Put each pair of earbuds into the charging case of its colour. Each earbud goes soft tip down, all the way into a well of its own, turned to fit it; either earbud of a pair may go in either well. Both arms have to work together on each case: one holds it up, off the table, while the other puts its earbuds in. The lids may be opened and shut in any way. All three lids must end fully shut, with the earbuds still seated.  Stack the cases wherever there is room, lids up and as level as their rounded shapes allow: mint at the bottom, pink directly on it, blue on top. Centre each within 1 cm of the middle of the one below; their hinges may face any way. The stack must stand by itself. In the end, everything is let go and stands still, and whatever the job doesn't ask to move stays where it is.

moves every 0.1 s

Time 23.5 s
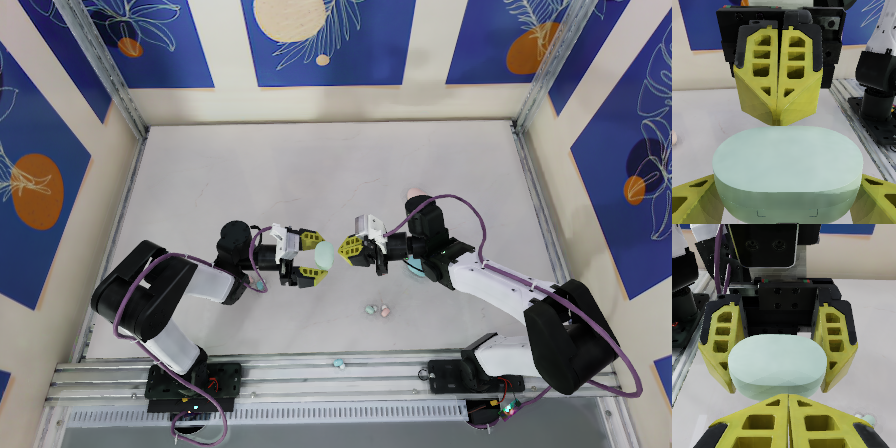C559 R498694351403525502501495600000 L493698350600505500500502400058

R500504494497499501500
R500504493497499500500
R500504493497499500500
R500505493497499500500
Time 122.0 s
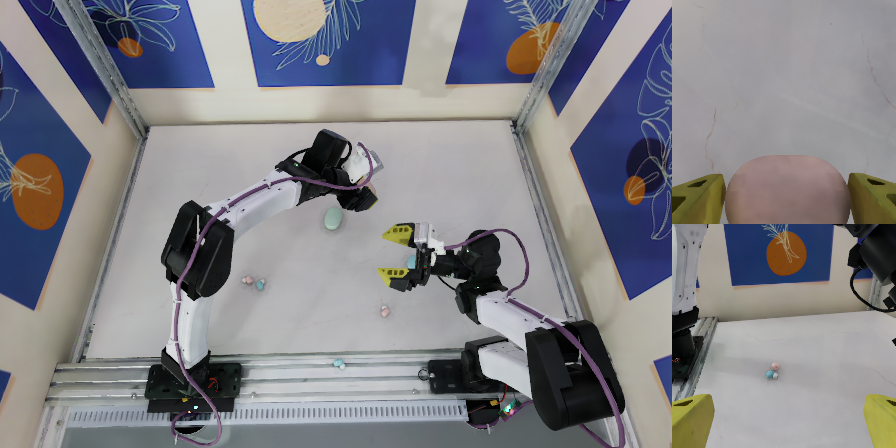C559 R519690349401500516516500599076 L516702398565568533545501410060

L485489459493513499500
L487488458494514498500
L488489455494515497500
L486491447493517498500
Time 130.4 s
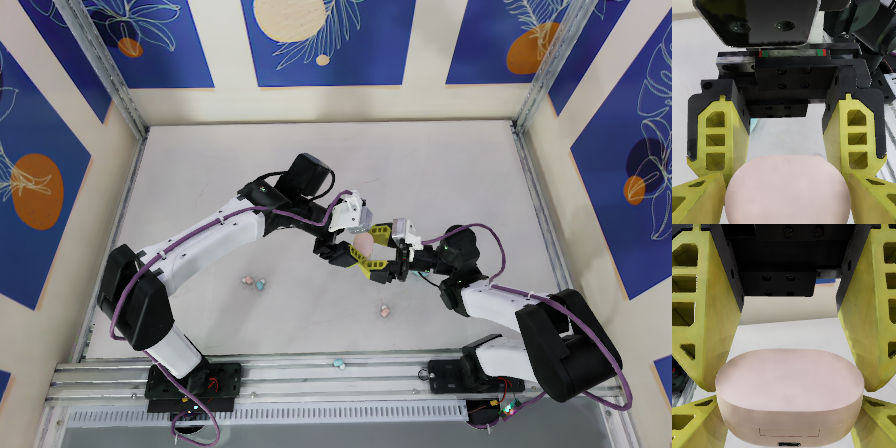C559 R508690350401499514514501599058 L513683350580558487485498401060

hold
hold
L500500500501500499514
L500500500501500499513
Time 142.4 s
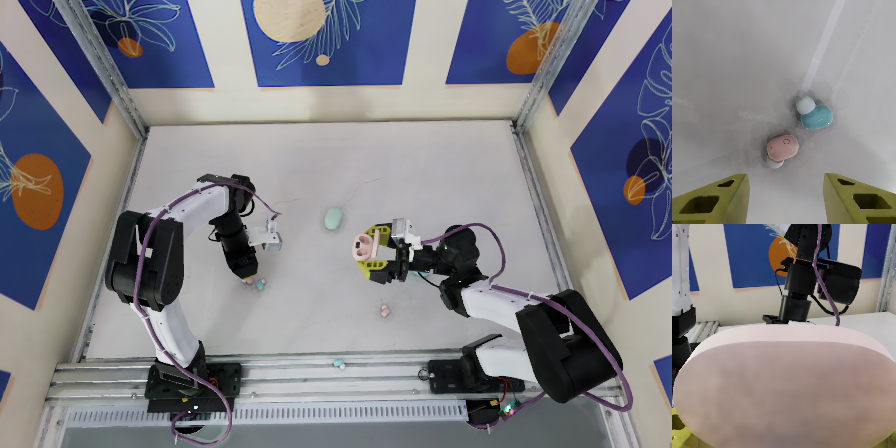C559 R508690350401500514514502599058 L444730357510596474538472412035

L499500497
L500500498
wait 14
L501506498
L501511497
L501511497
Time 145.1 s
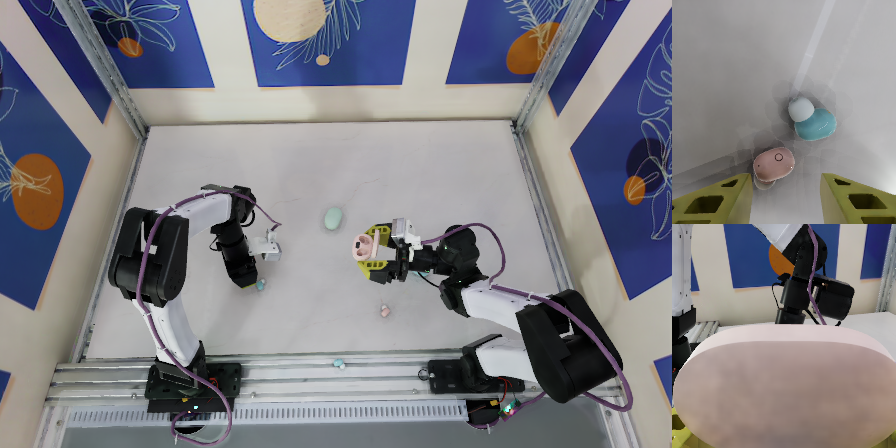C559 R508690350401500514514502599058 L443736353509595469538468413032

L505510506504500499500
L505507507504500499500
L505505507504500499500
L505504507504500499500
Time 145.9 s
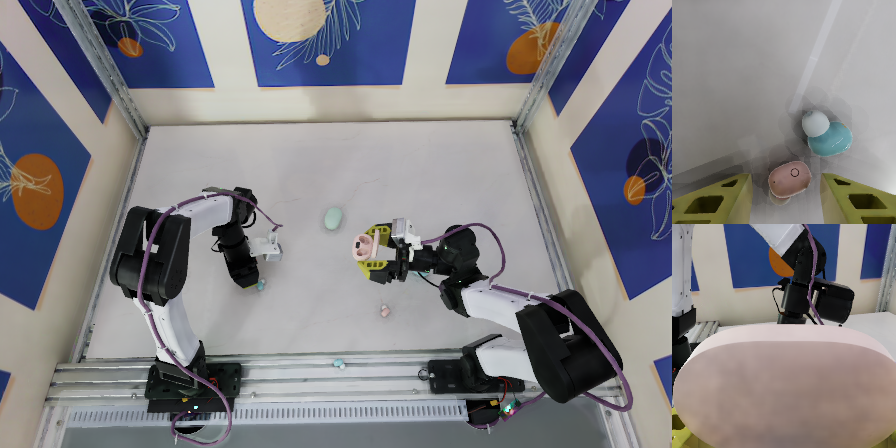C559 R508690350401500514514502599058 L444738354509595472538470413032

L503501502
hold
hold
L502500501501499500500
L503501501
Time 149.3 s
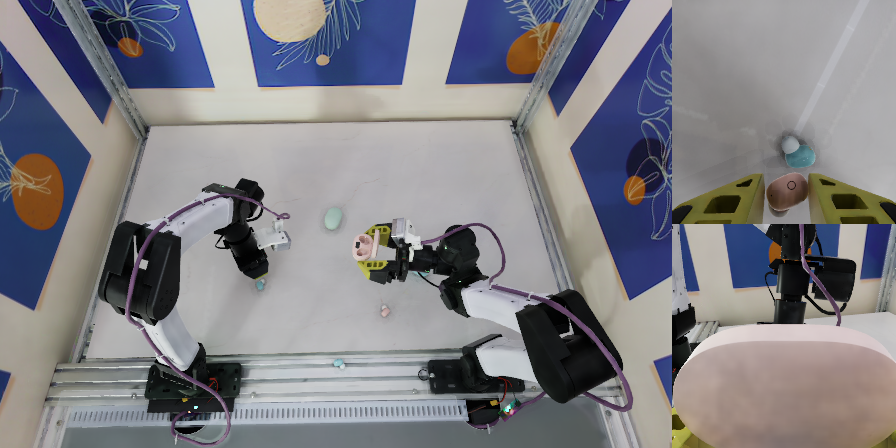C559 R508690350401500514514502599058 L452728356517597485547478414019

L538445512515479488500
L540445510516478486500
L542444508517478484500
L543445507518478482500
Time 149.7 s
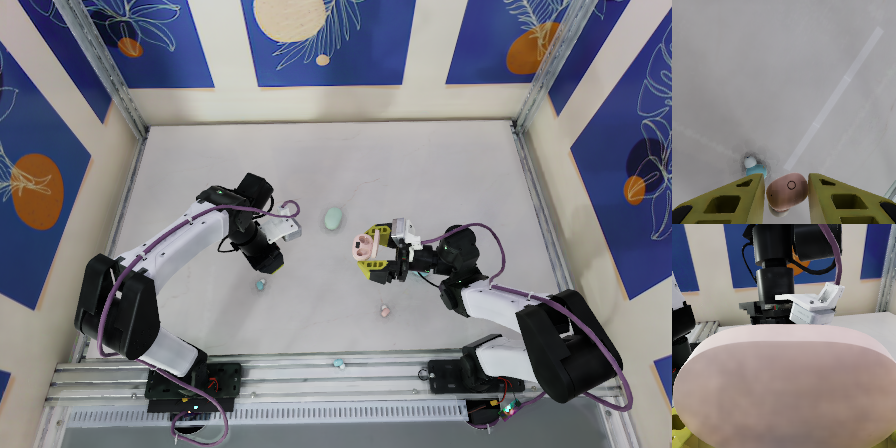C559 R508690350401500514514502599058 L464713355530596501559483421019

L542449504518479481500
L540452501517479480500
L539454502518478480500
L537454505520477480500
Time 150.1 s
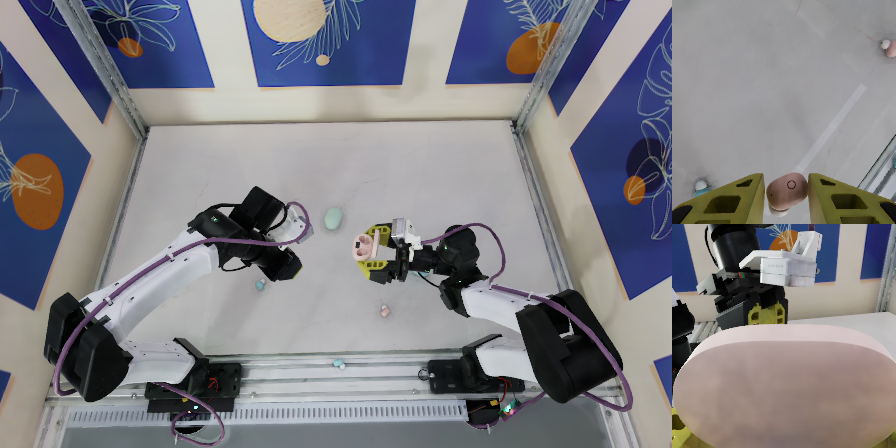C559 R508690350401500514514502599058 L476702347543589517566481427019

L535455510521476479500
L533454515522474479500
L532451521522472478500
L533447525522471477500
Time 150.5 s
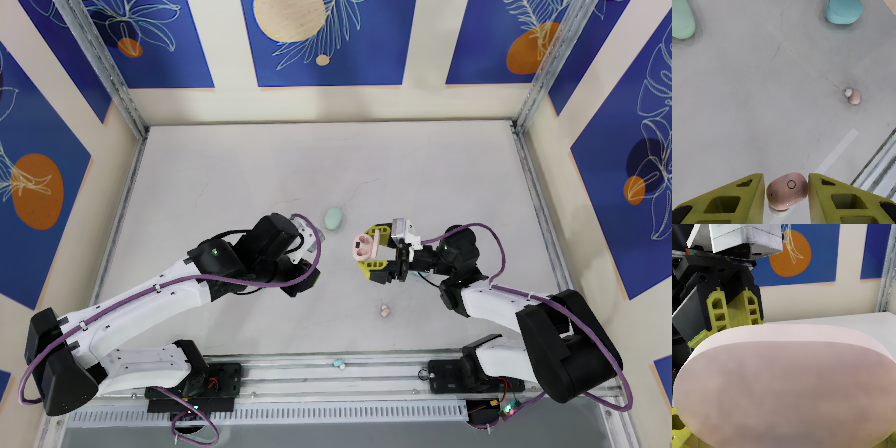C559 R508690350401500514514502599058 L486695342551579534574480435019

L532442528522470475500
L531438529522470474500
L530435529521470473500
L531432528520469473500
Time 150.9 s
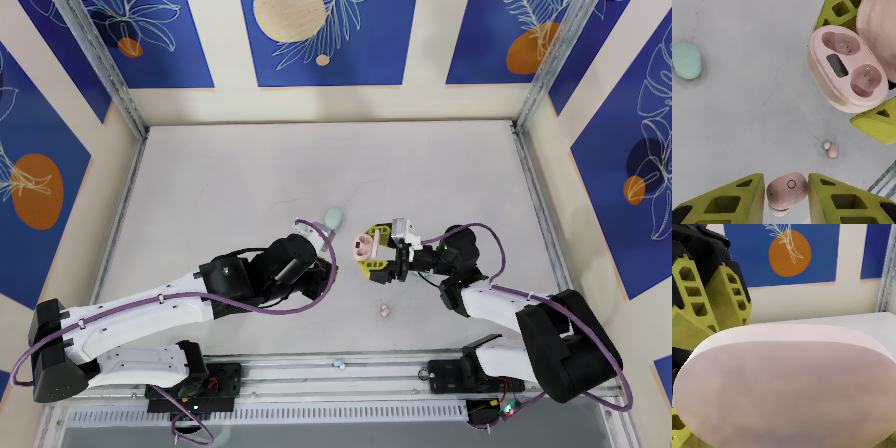C559 R508690350401500514514502599058 L495687343553567553582478447019

L530438527518472475500
L527442526516476476500
L520448525514480478500
L515456522512484481500
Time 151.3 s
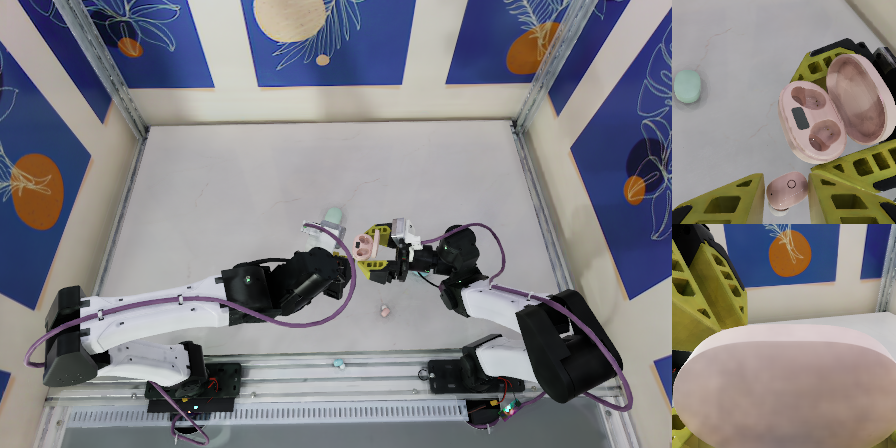C559 R508690350401500514514502599058 L502683344550557565586473457019

L514461519510487484500
L513464517509490485500
L513467516509491486500
L513468515509492487500
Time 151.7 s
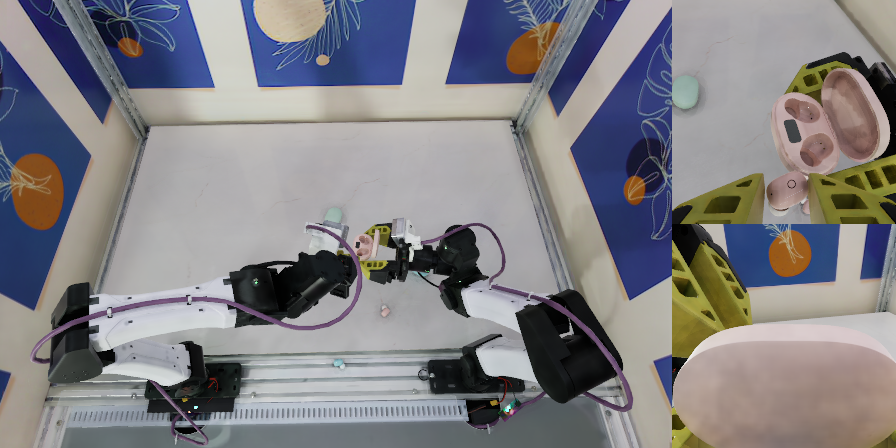C559 R508690350401500514514502599058 L504682345549554568587471460019

L513470513508492488500
L511471513508493488500
L508470514507493489500
L507468515508493488500
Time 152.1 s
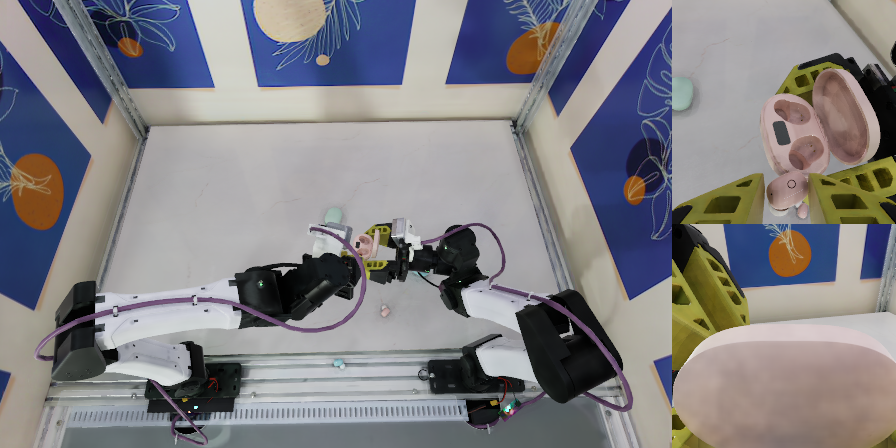C559 R508690350401500514514502599058 L506683345550553569587471460019

L506469514507493489500
L506470514507493489500
L505470514507493490500
L505472513507494491500
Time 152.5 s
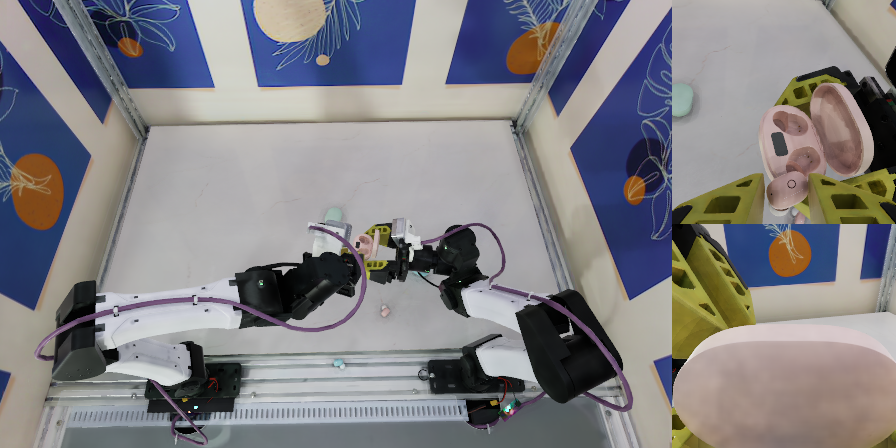C559 R508690350401500514514502599058 L506680346549550571587469461019

L504476510505495492500
L503483507504497494500
L501492504502498497500
L500498502
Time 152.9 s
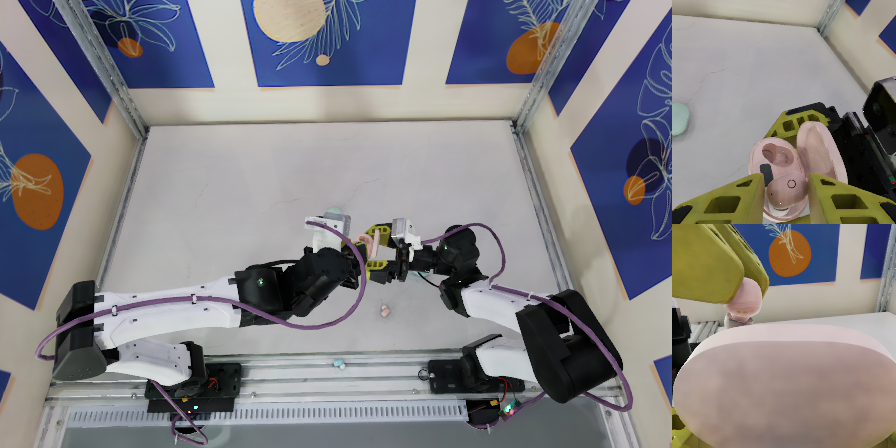C559 R508690350401500514514502599058 L507675348550543575586465463019

hold
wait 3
L503505499499501500500
L505509499
L506511499498501499500
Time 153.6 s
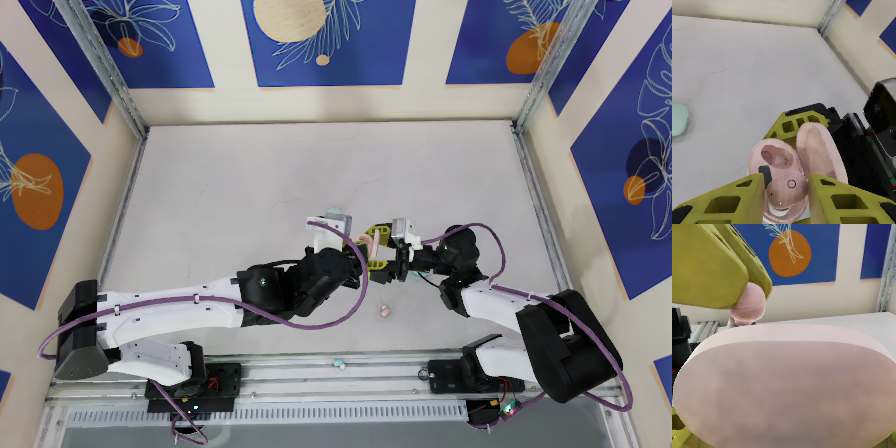C559 R508690350401500514514502599058 L508676349550543575586465463019

L506512499
L505513499
L504515498
L503517498
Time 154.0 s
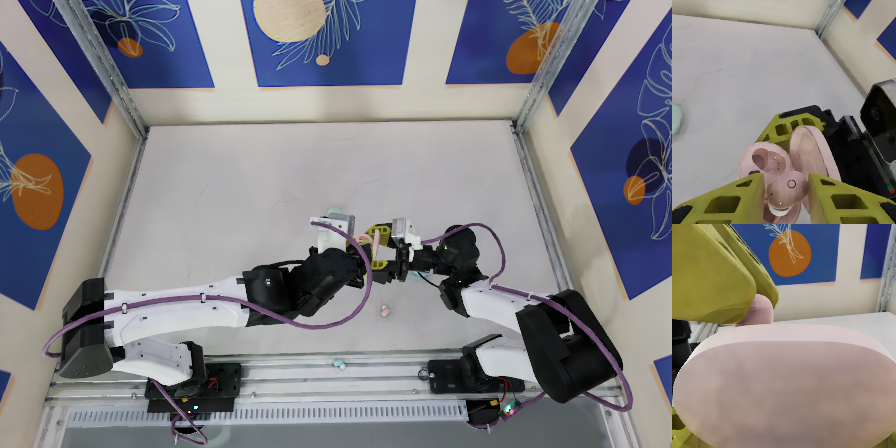C559 R508690350401500514514502599058 L510676349550542575586463464019

L501519497498501500500
L500519497
L499517497498501502500
L499514497498501502500
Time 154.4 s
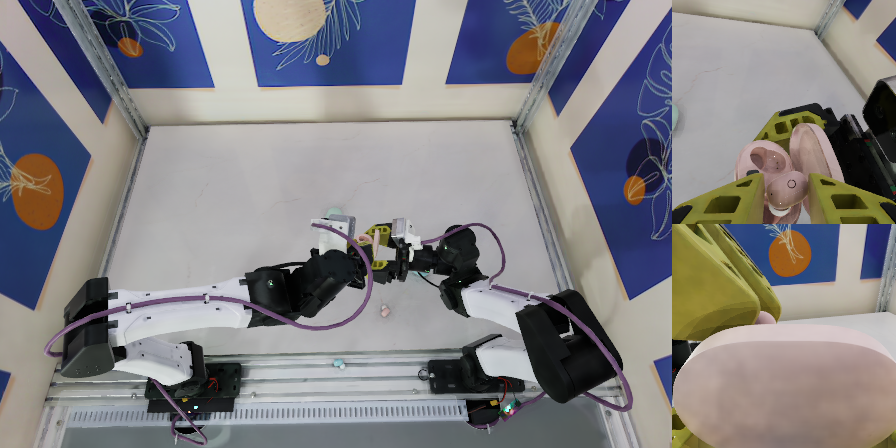C559 R508690350401500514514502599058 L510677349550542576585462464019

L498513497498501502500
L498513497498501502500
L498513497498501502500
L499512497
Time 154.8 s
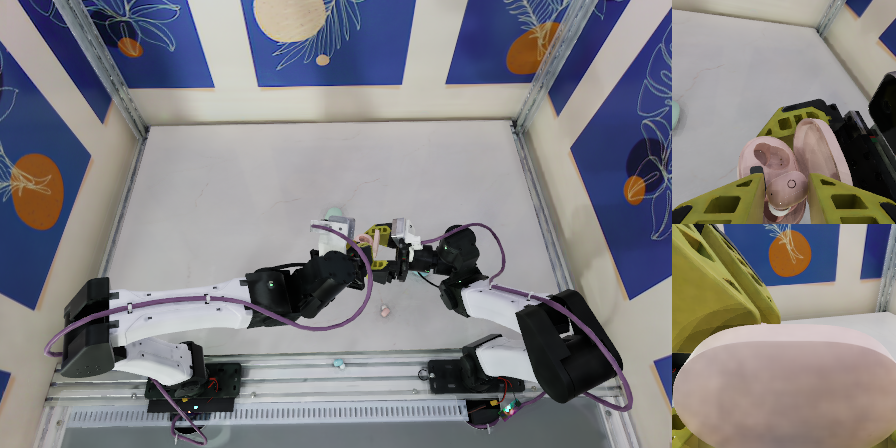C559 R508690350401500514514502599058 L510679349550543575586463464019

L500509497
L501505498
L501502498
L501502498
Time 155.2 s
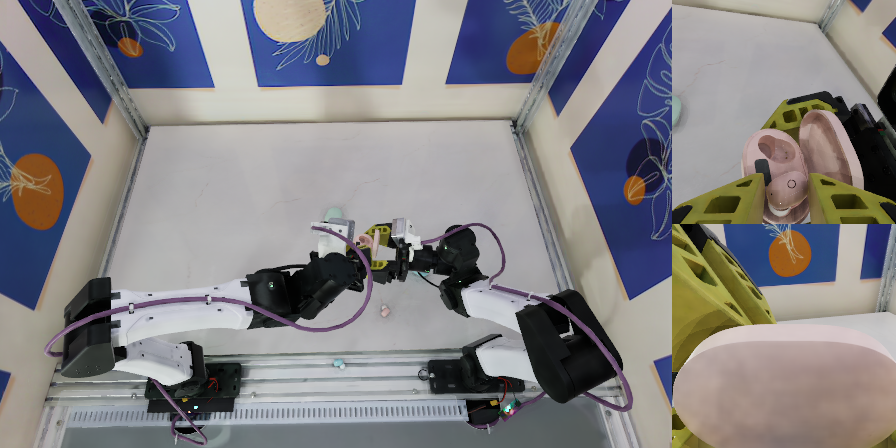C559 R508690350401500514514502599058 L509681349550544575586463464019

hold
hold
hold
L501501498
L501501498
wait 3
L500501499500501500514
L500501499500501500507
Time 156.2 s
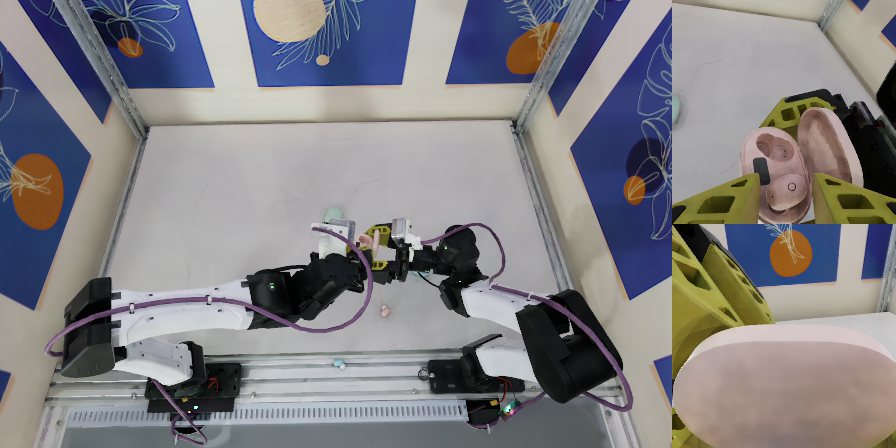C559 R508690350401500514514502599058 L509681349550544575586463464026

hold
L502498499
L501498499
hold
L500498500
L499497498
L498496497
R502501503 L497493491500502501509
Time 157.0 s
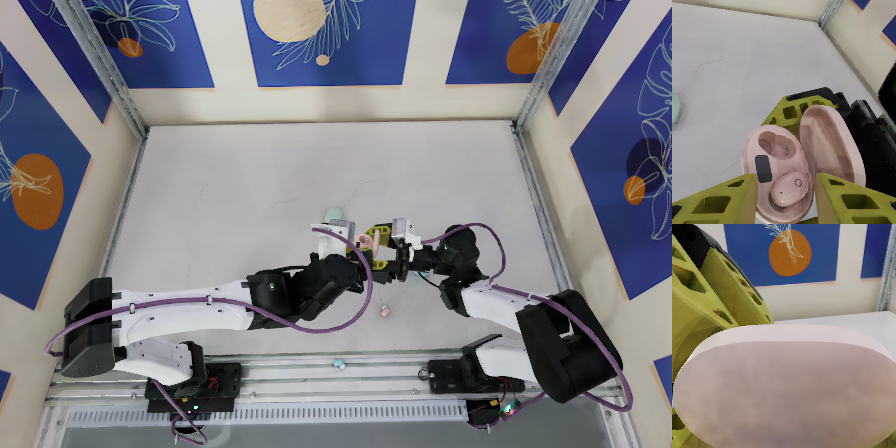C559 R508690350401500514514502599058 L509681349550544575586463464028

R504501506 L495491486500503502509
R510504517501502500490 L502494483499508506506
R515507528501504500490 L508498485498512509500
R520509536501505500490 L511503491498515514500
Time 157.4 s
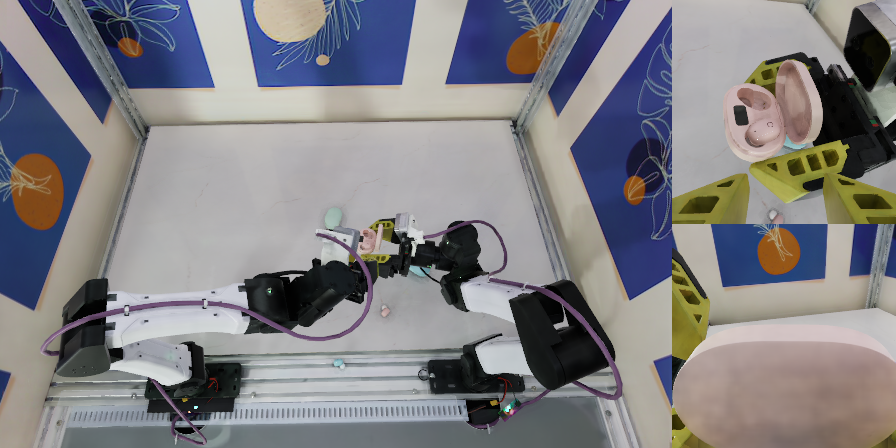C559 R511692356402501519519503598058 L512682343556548568583465457035

R522507537502504500490 L514505494499517516500
R517504527 L511508497500514515500
R518504526503500500490 L508512498500514516500
R519506527503500500490 L507512500500515517500
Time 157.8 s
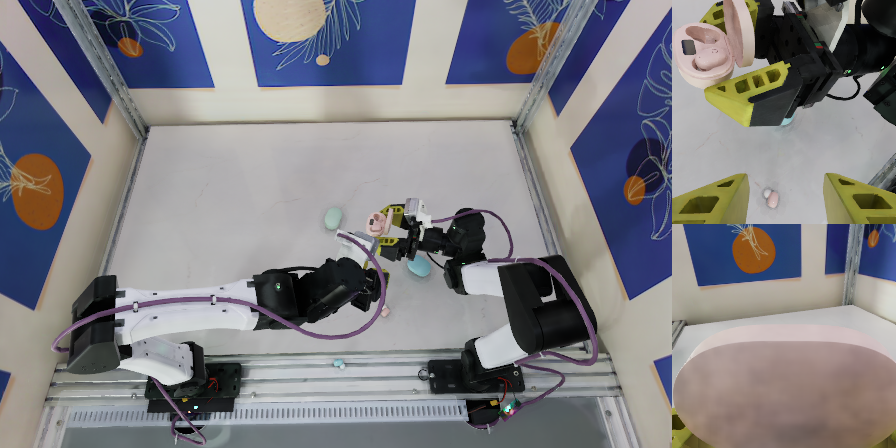C559 R517694367403500524524503597058 L518685339561556556578473443035

R518507524502501500490 L505507503501512515500
R519509526502501500490 L505507503501514515500
R519510527502501499490 L504510501502515515500
R518509525501501499490 L503508503502513514500
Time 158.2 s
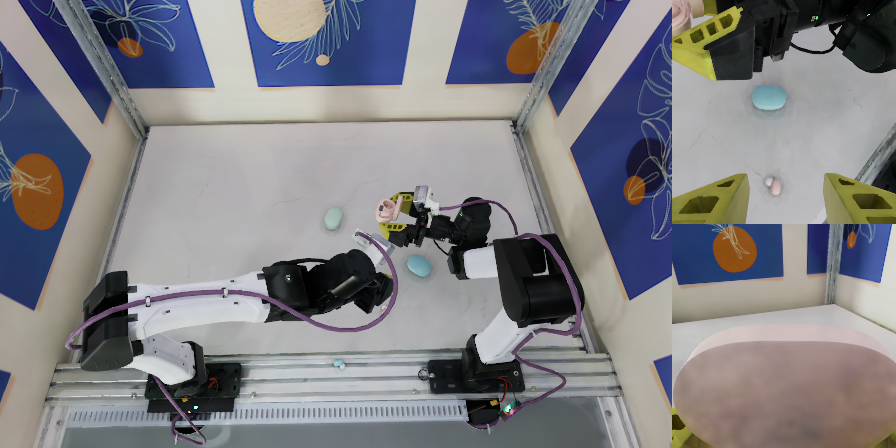C559 R523696378404500529529501596058 L521688337562563547571481432035

R519510527501502499490 L503509502502515514500
R521512528501502499490 L503509503502516515500
R519514525 L501507504502514513500
R513512514 L501509503502516514500
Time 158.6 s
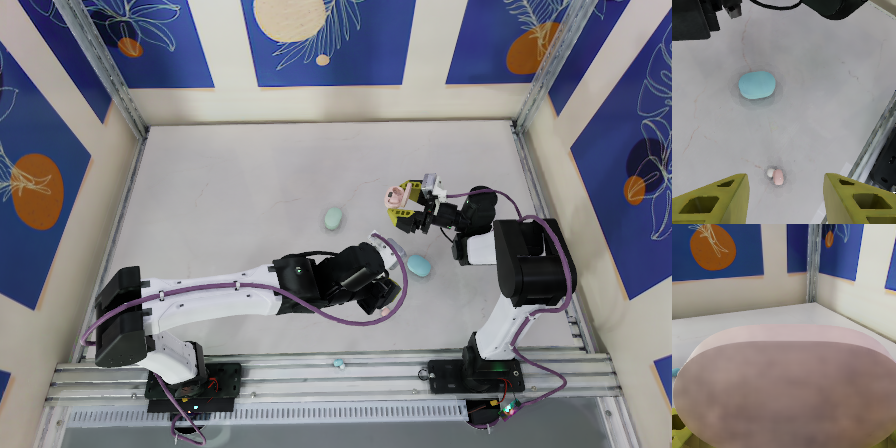C559 R528697387406500533533501594058 L524691336561570537561488422035

R506508503 L500512501502519515500
R503506499 L501513502502522516500
R503506499 L501514501502524516500
R503507499 L499514501502525516500
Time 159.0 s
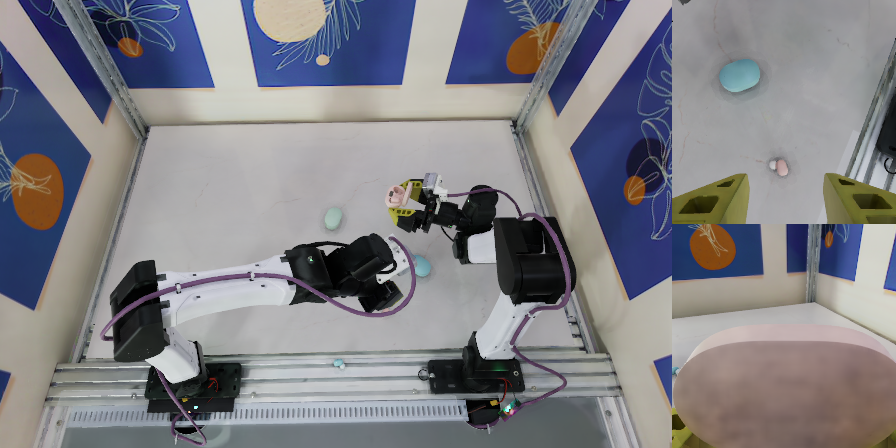C559 R528697387405500532532500595058 L527696335559577525545495411035

R503507499 L498514500502526516500
R504507500 L497515500502527515500
R503505500 L496515500502527515500
R501502500 L494516500502528514500
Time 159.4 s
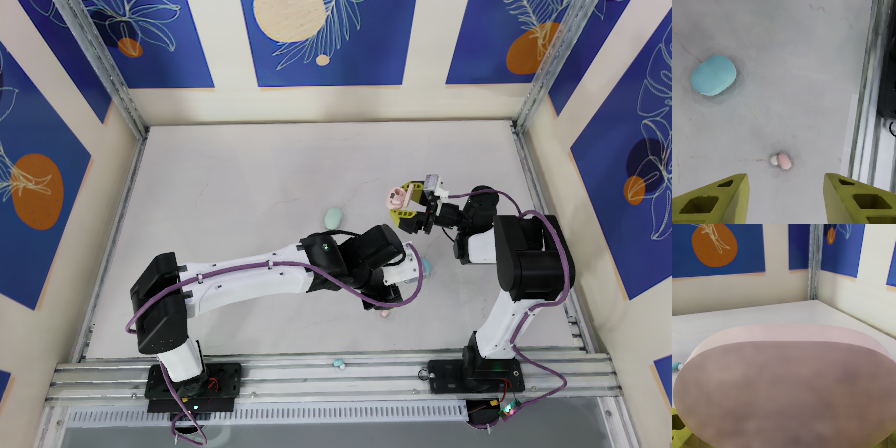C559 R529699387405500531531500595058 L529700334554583512521500402035

L494516501502528514500
L493517501501528514500
L493517501501528514500
L491518501500528514500
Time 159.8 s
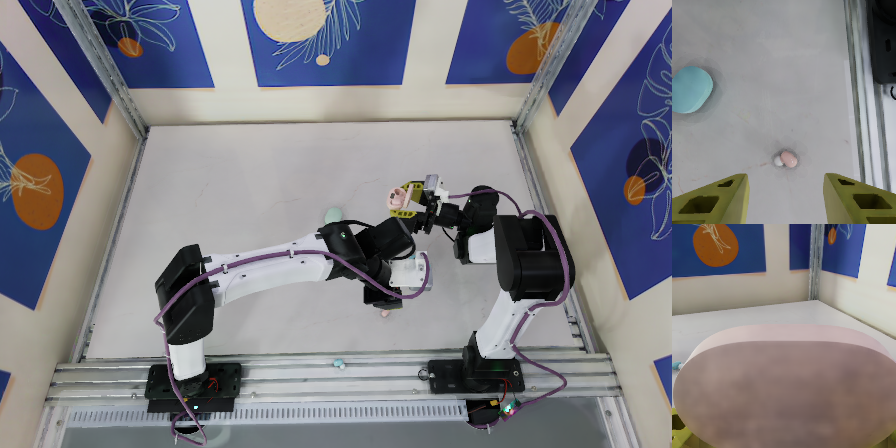C559 R529699387405500531531500595058 L531705333547588500494503400035

L489520501500529514500
L488521501499529513500
L487523501499529514500
L486524501498529514500
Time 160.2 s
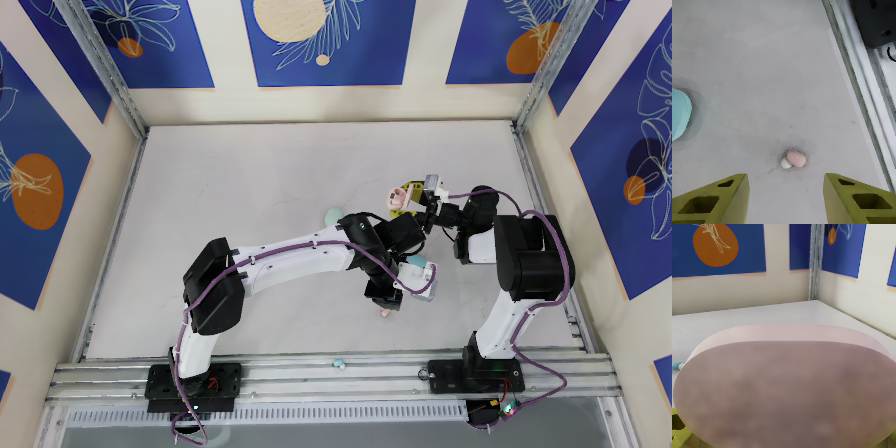C559 R529699387405500531531500595058 L533711334538592490467504406035

L485524501497529514500
L482526500497528514500
L480527500496528515500
L478527499495527515500
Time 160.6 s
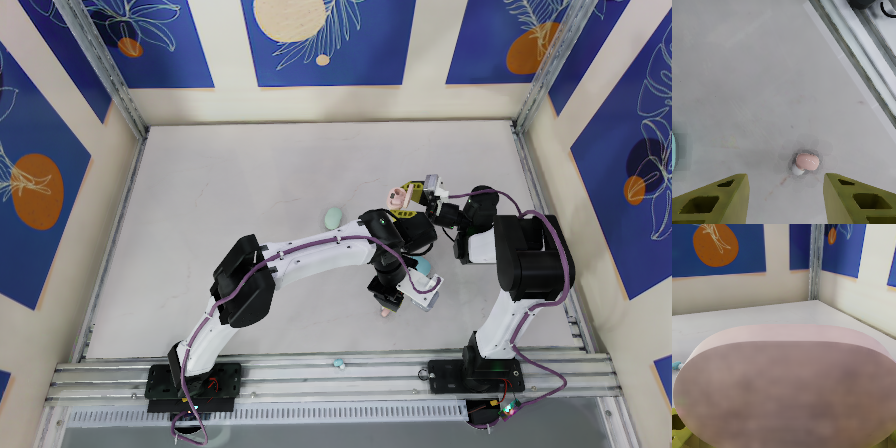C559 R529699387405500531531500595058 L534719334527595483442501418035

L478525499495524515500
L476521498494521514500
L475517497494517513500
L475513498495514512500
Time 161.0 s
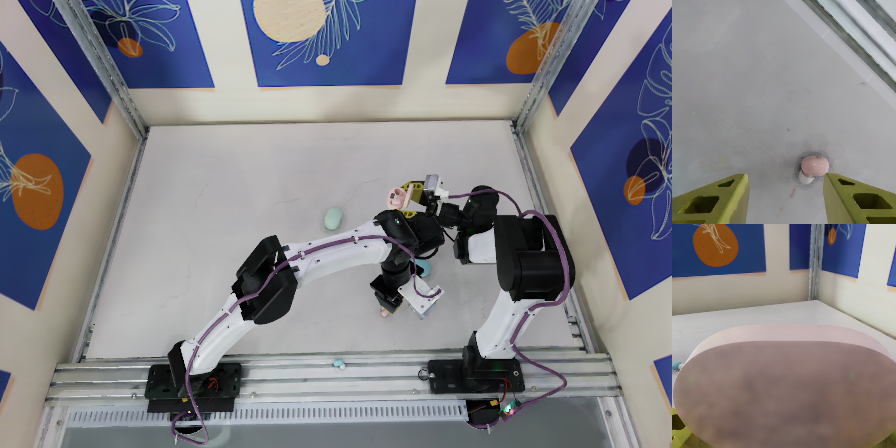C559 R529699387405500531531500595058 L534725334517596478427497431035

L475512498495511512500
L476512498495510512500
L477512499495509512500
L476513499495509512500
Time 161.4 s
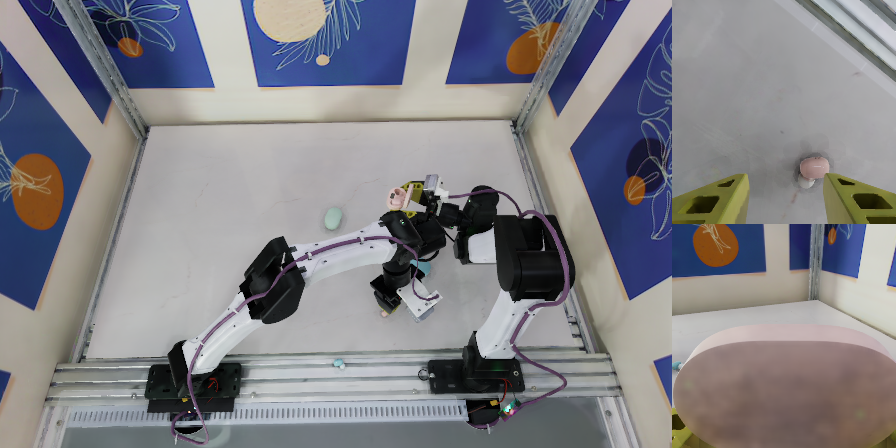C559 R529699387405500531531500595058 L534728334512596476421494439035

L476510499495507512500
L476507499496505511500
L477504499496503510500
L477503499496501510500
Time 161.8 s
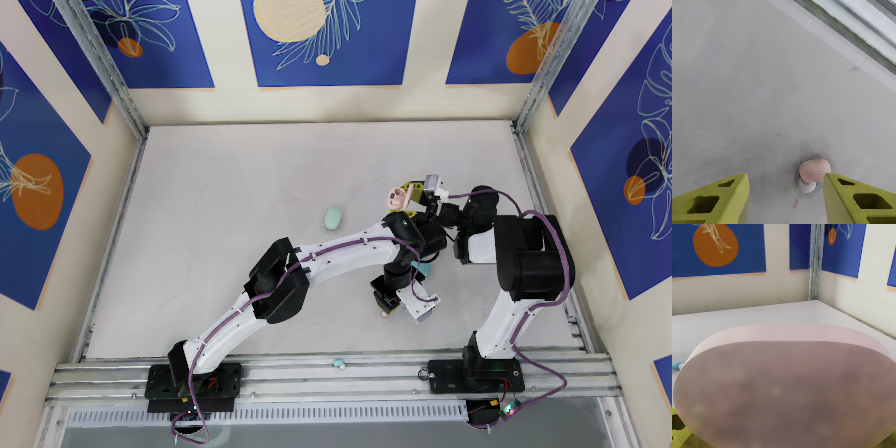C559 R529699387405500531531500595058 L533729334510596475419493442035

L478503499497501510500
L478503499496501510500
L479503500497500510500
L481502500497500509500
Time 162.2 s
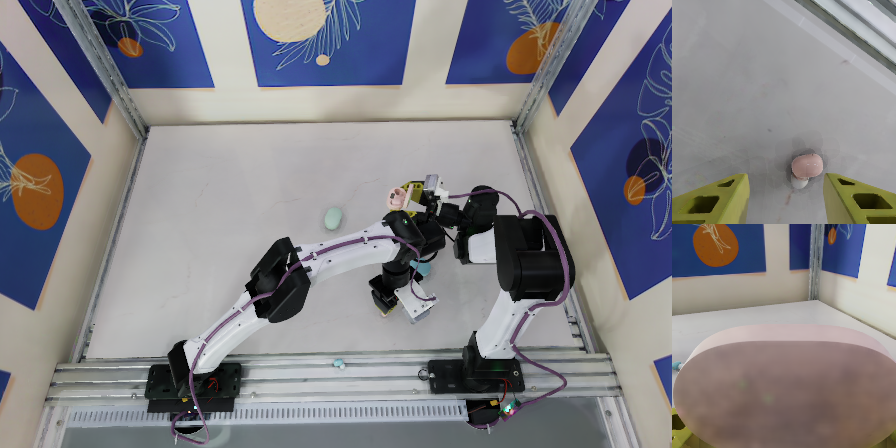C559 R529699387405500531531500595058 L531730334506596473419489443035

L484501499498500507500
L489499497499500505500
L494499497
L497499497
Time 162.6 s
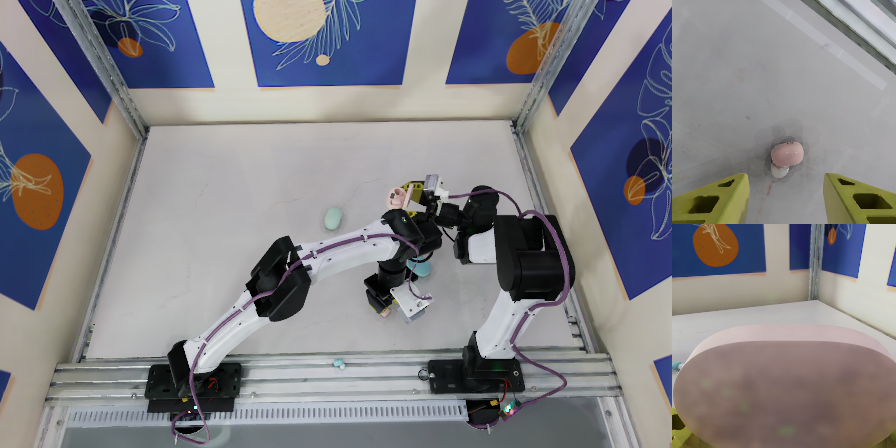C559 R529699387405500531531500595058 L528730334501596472419484443035

L500499498
hold
L501499498
L502499499
hold
L502505498
L503510496
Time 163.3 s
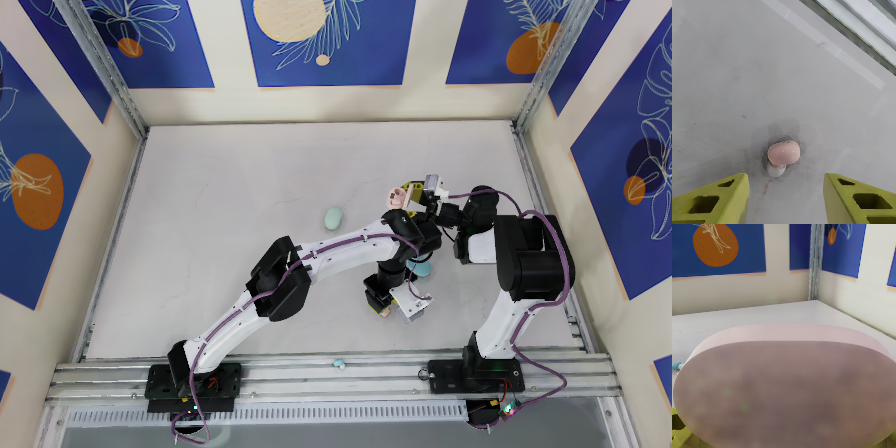C559 R529699387405500531531500595058 L527731334500596472419483443035

L502511497500500499500
L504513498500500498495
L508512498501500496495
L509510499501500496500
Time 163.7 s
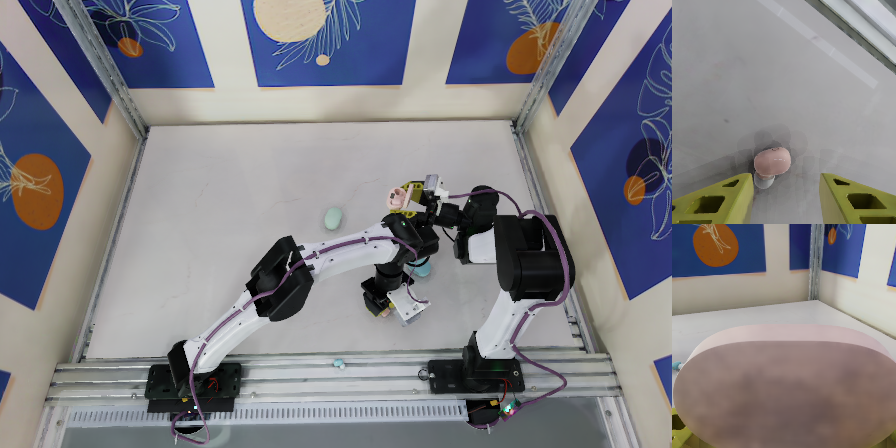C559 R529699387405500531531500595058 L525734333497595470420480443031

L509509499501500495500
L510508499502500495500
L509508498501500495500
L510506498501500495500
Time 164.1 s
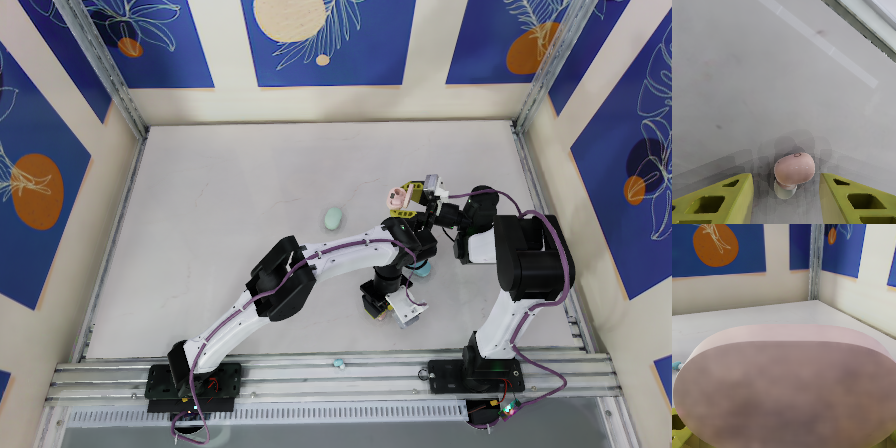C559 R529699387405500531531500595058 L525737333497595470420480443031

L510506498502500495500
L510504498502500495500
L509502498501500495500
L509500498501500495500
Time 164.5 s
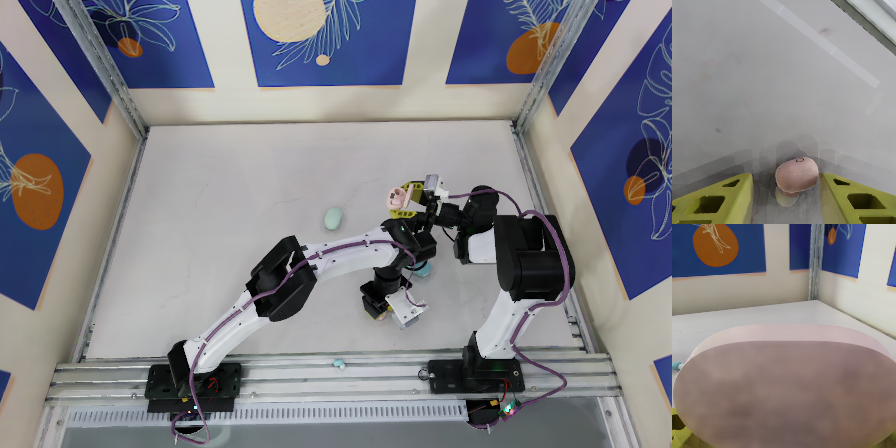C559 R529699387405500531531500595058 L525738333498595470420480444031

L510500498501500495500
L509500498501500495500
L509500498501500495500
L509500499501500496500
L509500499501500496500
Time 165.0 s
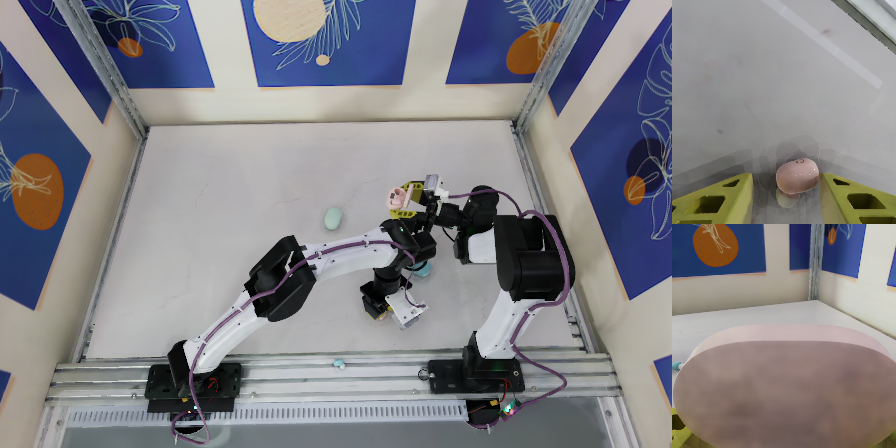C559 R529699387405500531531500595058 L525738333499596471419482444031

L508500499501500497500
L506500499
L503500499
hold
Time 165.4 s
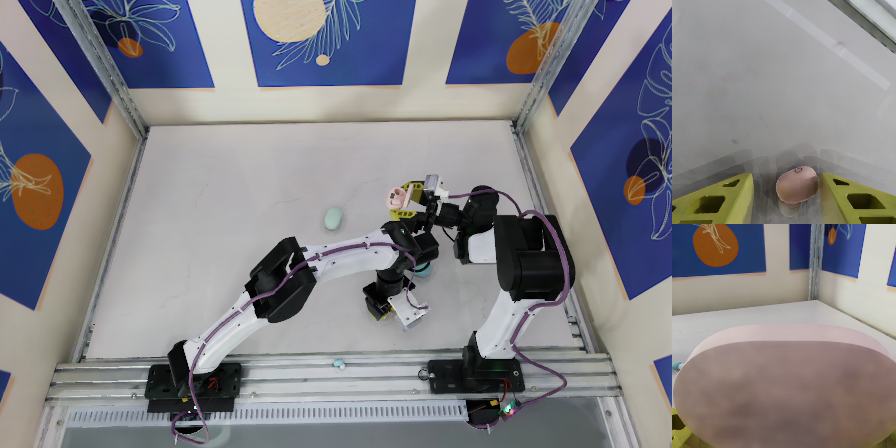C559 R529699387405500531531500595058 L527738332501596472419485444031

hold
hold
L500500500499500500495
L500500500499500500495
L499499499499500500493
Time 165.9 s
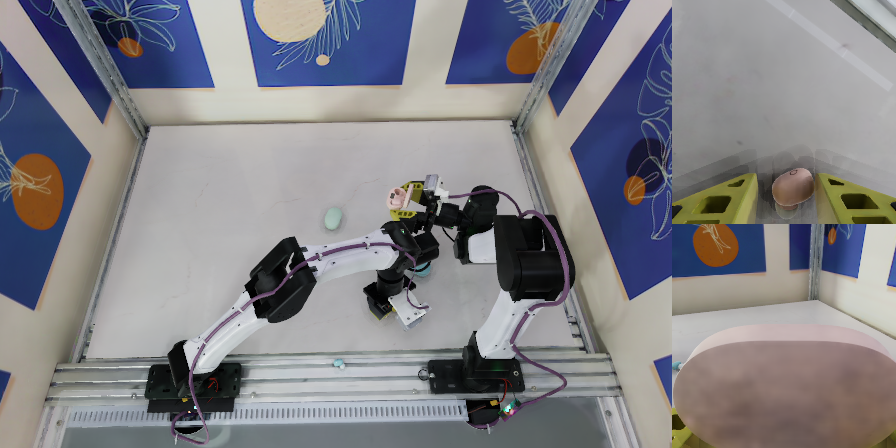C559 R529699387405500531531500595058 L528738332502596472419486443025

L498500499499500501493
L497500499499500501493
L497500500499500501493
L497500500499500501493
